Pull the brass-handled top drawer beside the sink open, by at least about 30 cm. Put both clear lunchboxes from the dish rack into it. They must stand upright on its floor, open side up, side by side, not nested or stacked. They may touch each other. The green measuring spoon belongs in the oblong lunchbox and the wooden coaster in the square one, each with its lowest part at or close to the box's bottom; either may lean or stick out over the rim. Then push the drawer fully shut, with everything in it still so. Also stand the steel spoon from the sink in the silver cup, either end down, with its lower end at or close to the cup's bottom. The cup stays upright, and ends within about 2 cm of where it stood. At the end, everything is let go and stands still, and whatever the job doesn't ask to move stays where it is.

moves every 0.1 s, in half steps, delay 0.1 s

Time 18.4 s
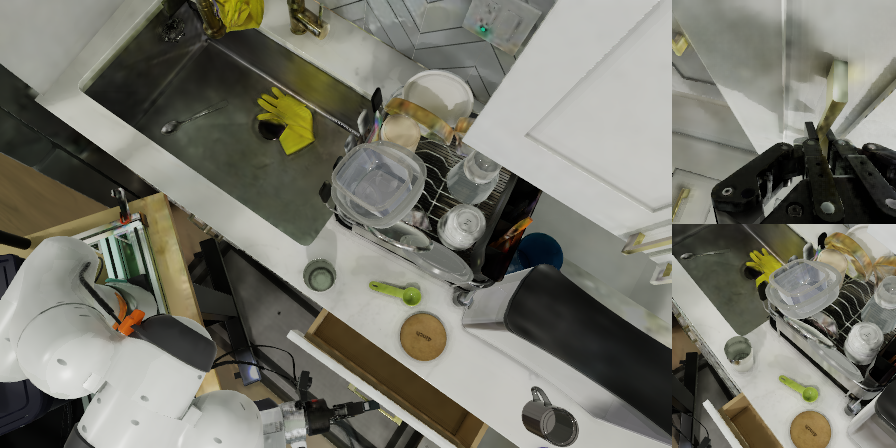C576 R523769202597519514515404523010e436645228

R431498399
R432498401
R431498399
R431498399
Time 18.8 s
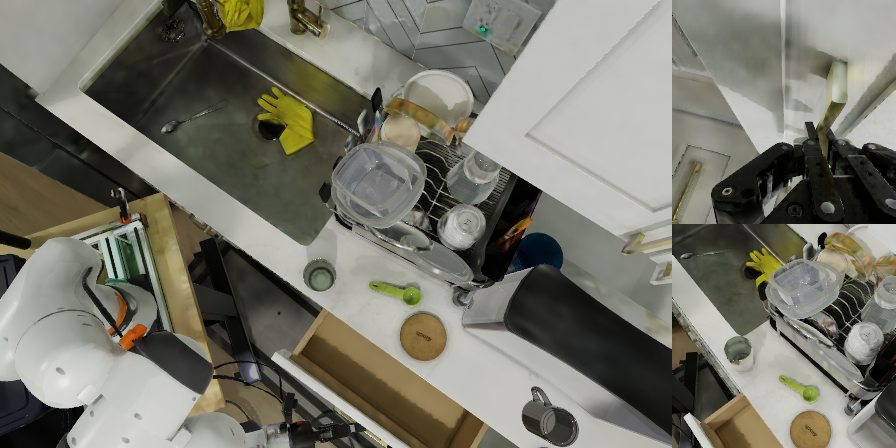C576 R514769190597519514516404523010e434646223

R432498401
R432498401
R434498403
R438498408
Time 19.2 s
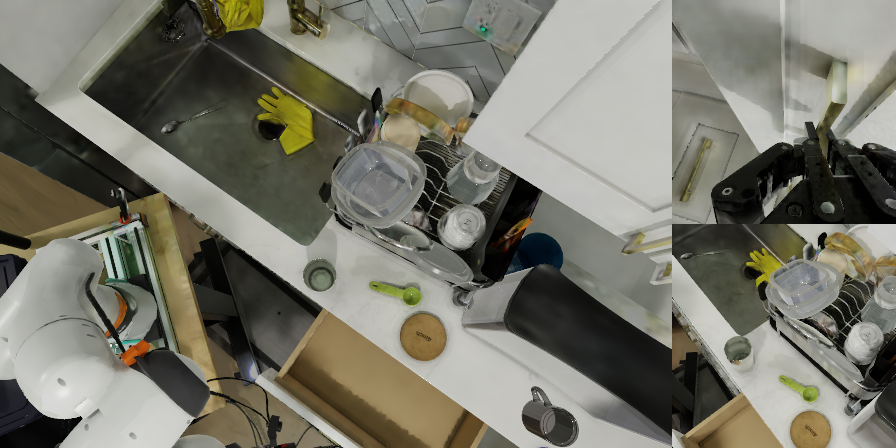C576 R506769178597519513516404523010e431647218

R451498427
R456498436
R463498444
R467498451
